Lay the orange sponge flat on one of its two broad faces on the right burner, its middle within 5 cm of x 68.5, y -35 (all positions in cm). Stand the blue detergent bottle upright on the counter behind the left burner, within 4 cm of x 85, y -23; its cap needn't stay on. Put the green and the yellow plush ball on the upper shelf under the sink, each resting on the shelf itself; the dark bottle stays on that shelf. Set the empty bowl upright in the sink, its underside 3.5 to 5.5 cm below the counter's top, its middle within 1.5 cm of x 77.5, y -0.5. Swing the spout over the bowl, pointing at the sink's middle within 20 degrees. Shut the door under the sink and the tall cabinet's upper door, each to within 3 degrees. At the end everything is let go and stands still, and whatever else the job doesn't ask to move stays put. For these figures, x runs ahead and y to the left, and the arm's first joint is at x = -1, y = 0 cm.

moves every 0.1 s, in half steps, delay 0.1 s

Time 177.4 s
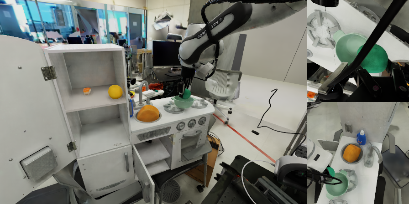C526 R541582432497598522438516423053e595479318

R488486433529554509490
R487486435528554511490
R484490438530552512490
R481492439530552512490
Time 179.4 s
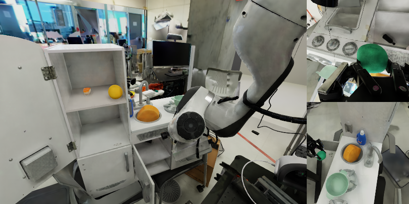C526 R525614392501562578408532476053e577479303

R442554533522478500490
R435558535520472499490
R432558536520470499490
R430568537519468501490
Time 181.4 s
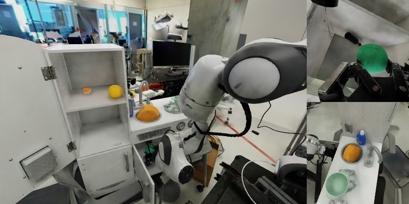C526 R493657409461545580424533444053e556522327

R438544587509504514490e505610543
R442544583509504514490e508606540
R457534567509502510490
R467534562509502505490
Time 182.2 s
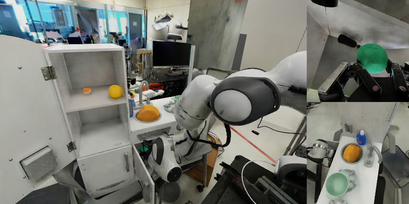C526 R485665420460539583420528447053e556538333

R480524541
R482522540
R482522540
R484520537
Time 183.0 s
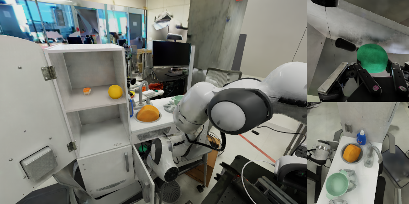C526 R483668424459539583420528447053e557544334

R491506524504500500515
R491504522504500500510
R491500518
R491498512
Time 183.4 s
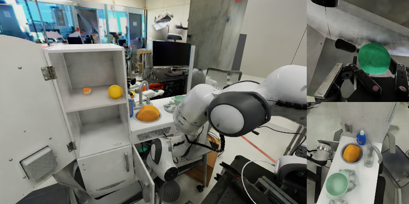C526 R483669425459538583420529447068e557546334

R493496506
R496496500
R498496499
hold
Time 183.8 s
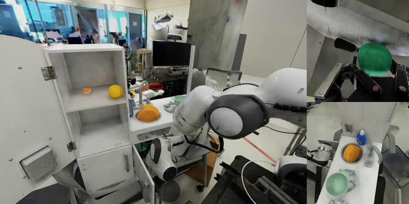C526 R481669427459537583420530448068e557548335

hold
R503498497
R503498497
R503498497
R503498497
R503498497
R503498497
R503498497
R503498497
hold
R501496498
R500496500
R500494500
R500494500
R500496500
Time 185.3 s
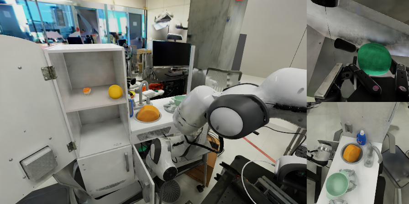C526 R482669426459538583420530447068e557548335

hold
hold
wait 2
R511484477
R522466455
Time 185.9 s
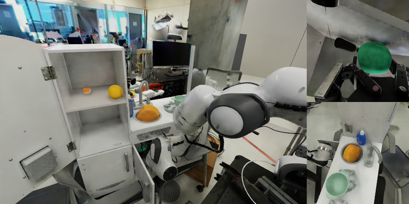C526 R482669426459538583420530447068e557545334

R542440424499498497500
R556420400498496493500
R563414398497496490500
R568414404498494489500
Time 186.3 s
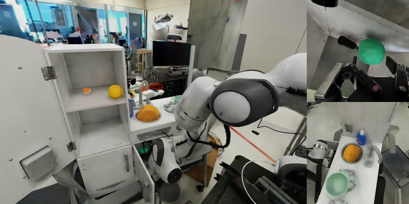C526 R487663415460541582422532446068e557533332

R569420415499494487500e522370470
R556438440499496491500e522406481
R557426436500498489500
R556412427499500487500
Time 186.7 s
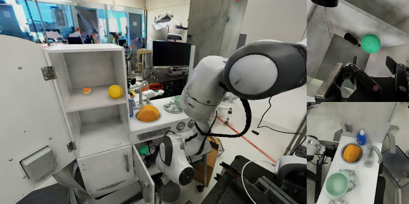C526 R495656405461546580425535443068e559518328

R551384423498508493500
R546360426497518497500
R529338436498528506500
R517328446498536512500
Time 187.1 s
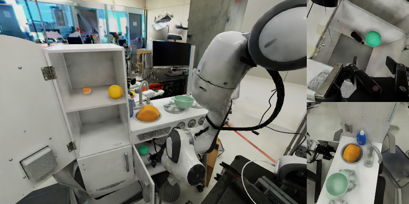C526 R503643395467549580423536446068e564503322

R500328457497540518500
R489334463496542522500
R474348468494544526500
R462360472494544526500
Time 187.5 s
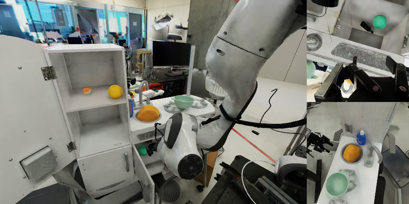C526 R504619389480548585411527464068e571487311

R445374476492544527500
R434382481494544528500
R419390488494544528500
R407398492495544528500
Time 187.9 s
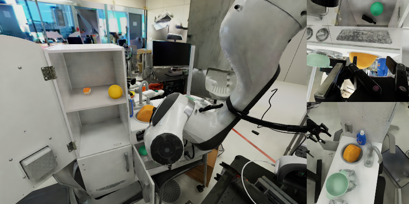C526 R498601383493551586402513484068e577480303

R395406493494546528500
R391414494494546528500
R384420494492546527500
R382428495492546527500
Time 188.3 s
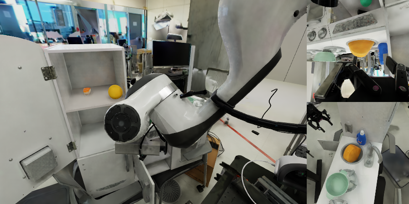C526 R485583379505554584401496509068e575479299

R379434496490548526500
R377438497489548528500
R375440496487548527500
R376442494487548529500
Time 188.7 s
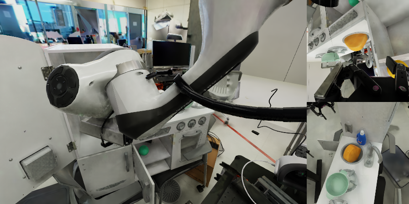C526 R473571377514558580405484528068e570483299

R377442497487550529500
R378442500487552529500
R391442522486552531500
R407456535487546527500
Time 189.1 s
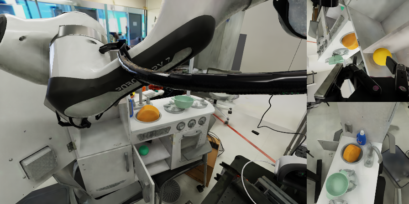C526 R457557374523564573418472550068e558495300

R425464544489538523500
R449466559492528520500
R470460566493520519500
R489462560494514515500
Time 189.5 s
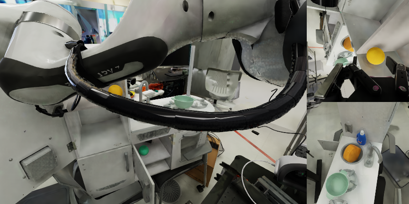C526 R450553380527568568427468561068e548509302

R503484548492510510500
R507504537493506506500
R507514531493506502500
R507518526493504502500e487536510
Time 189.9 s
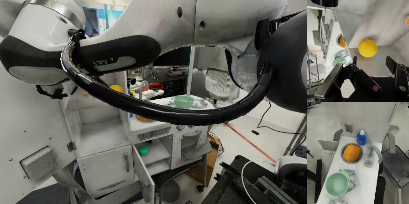C526 R451548385527569568430466563068e546514303

R505516526493504502500e489536511
R508516524495504502500
R503512525
R497512518e490528509
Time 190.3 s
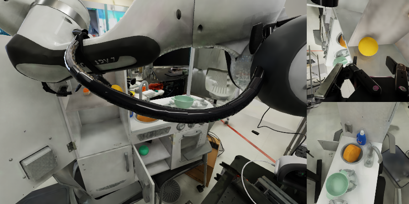C526 R453549389528569566431467564068e546515304

R495512513
R493512512
R495514513
R495514513
R495514513
R495512513
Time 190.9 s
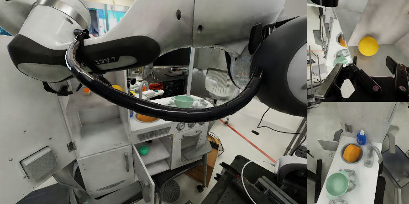C526 R453549389528570566431467564068e546515305

R496506511
R495500507
R497496503
R496494499
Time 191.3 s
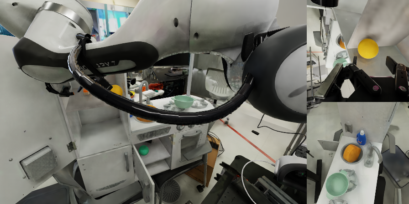C526 R452551391527571565432467565068e545517306

R499494497
R501496498
hold
hold
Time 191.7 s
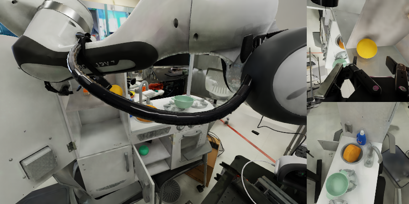C526 R452550391527571565431467565068e545517306

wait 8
R512514513503502503500
R519530529505502510500
R525546546505502515500
R532548555505502515500
R536542551503502514500
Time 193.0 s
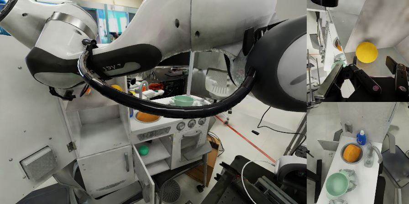C526 R453557396525570567433463564068e548514308

R528526528502502511500
R521520517501500509500
R515516512502500507500
R510514513502500507500
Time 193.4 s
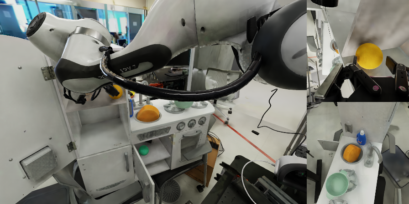C526 R456562401524570567435461565068e551510311

R509514514502500507500
R507512516502500507500
R507510516502500507500
R507508516500500506500
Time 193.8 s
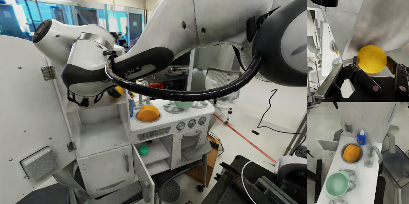C526 R458565403524570567435461565068e552509312

R505508515500500506500
R503508514500500506500
R500504511502498507500
R499502508502498507500
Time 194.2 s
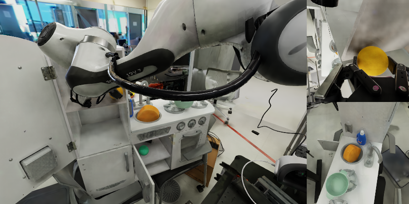C526 R459566405524570567434461565068e553509313

R498500506502500507500
R499498504500500506500
R499496504500500506460
R500496504500500506460
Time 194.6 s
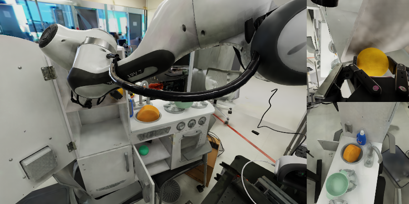C526 R458566405523570567435460564065e553509313

R502498501500500504460
R503498499499500504460
R501500496499500502460
R501500496498500499460
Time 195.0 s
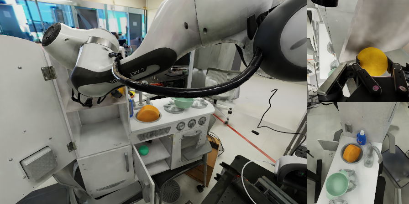C526 R458566406522570568435458564056e554508314

R500502496
hold
hold
hold
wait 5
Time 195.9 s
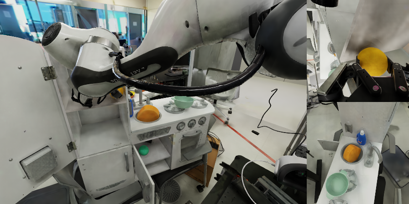C526 R458566405521571567435458564056e554507313

hold
R488480480
R476462458
R466460433
R461468414
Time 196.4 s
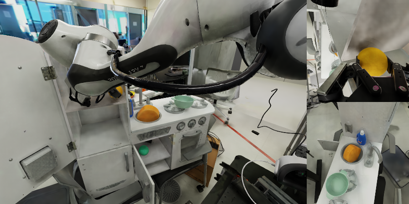C526 R456563401522571567435459564056e553507312

R462478406
R474488430
R479490434
R481494433
